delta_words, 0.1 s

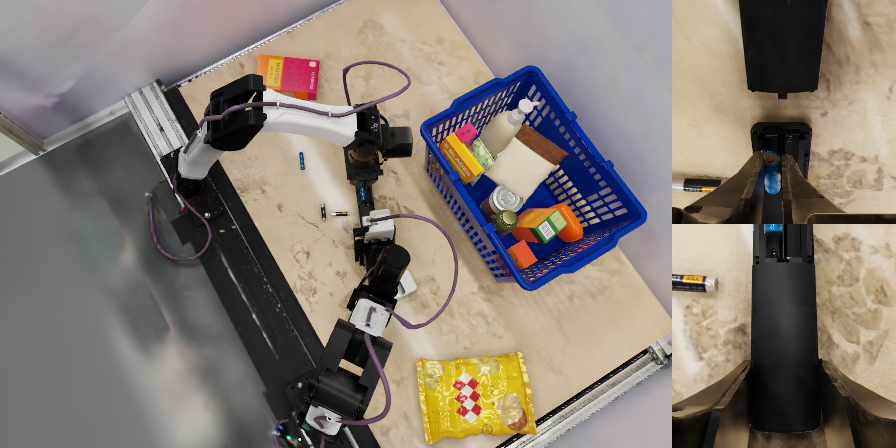R 73 1165 270, -10 48 87, 99 0 12, 38. L 53 1147 389, -1 100 10, 99 0 12, 9. Camera 1184, -1 97 24, 100 1 0

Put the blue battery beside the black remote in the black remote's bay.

R right 0 close 38 L down 13 near 1 tipaway 0 close 9
